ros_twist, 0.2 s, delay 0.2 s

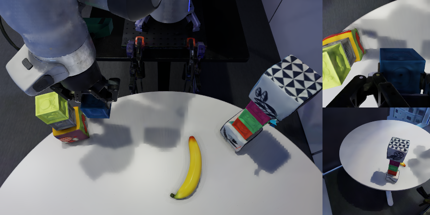R 444 -177 178, -1 -1 -100, 0 100 -1, 49. Camera 673 -19 615, -45 -1 -89, -2 100 0

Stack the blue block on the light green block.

twist: {linear: {x: 0.009, y: -0.148, z: 0.059}, angular: {x: 0.00, y: -0.01, z: 0.30}}
gripper: {position: 0.008}
